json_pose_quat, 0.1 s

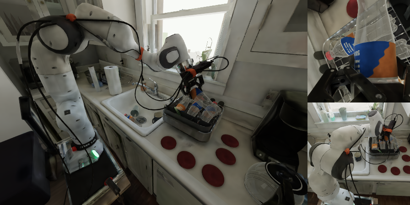R 575 -355 255, 27 -41 -87, -82 37 -43, 66. Camera 0 -594 563, 58 61 -54, 73 -69 0
{"arm": {"position": [0.575, -0.355, 0.255], "rotation": [0.010, -0.501, 0.827, -0.256], "gripper": 0.066}}

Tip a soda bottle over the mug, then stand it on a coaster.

{"arm": {"position": [0.597, -0.427, 0.241], "rotation": [0.092, -0.430, 0.868, -0.230], "gripper": 0.026}}
